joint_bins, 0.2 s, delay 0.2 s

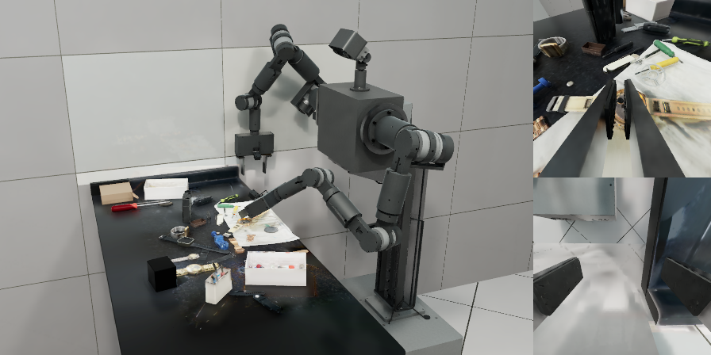R joints 42 108 61 113 -122 -39 31, 251 -408 39, 3 0 -100, 100 2 3, 86. L joints -101 -91 156 -115 8 68 -21, 428 15 46, 53 -62 -58, -76 -65 0, 7. Camera 946 1680 811, -32 -88 -34, -94 34 0

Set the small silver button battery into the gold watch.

128 128 128 128 128 128 128 255 129 127 128 128 129 128 129 16
